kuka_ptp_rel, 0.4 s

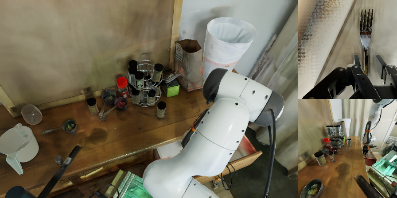R joints -8 42 -1 -146 -8 177 16, 328 -39 -223, -19 3 -98, 28 96 -2, 30. Camera -186 25 898, 56 28 -78, 46 -89 2

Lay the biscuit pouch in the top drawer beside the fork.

PTP_REL {A1 -1.74, A2 -11.59, A3 1.02, A4 -5.89, A5 -0.02, A6 -5.67, A7 -0.91}
GRIP(30.4)
